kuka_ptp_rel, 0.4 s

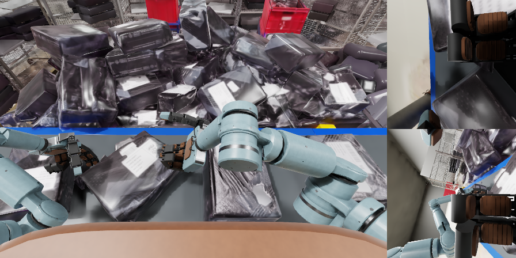R joints 159 -114 22 72 47 -87 0, 408 98 309, 19 92 35, 16 -38 91, 144, tips -79 -43 124, -126 -205 90, -99 -215 89, -14 -82 62, 5 -92 53. L joints -111 -95 -142 109 -5 -105 -144, 377 405 142, -80 -37 -47, 38 28 -88, 147, tips -81 47 121, -118 211 86, -93 223 82, -12 83 62, 8 92 53. Torso joints 354. Base. Head 0 49. Camera 60 2 723, 66 0 -75, 0 -100 0

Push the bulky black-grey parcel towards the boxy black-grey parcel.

R: PTP_REL {A1 -0.25, A2 0.35, A3 -1.47, A4 1.88, A5 -3.04, A6 -2.28, A7 -21.79}
R: GRIP(144.7)
L: GRIP(146.1)
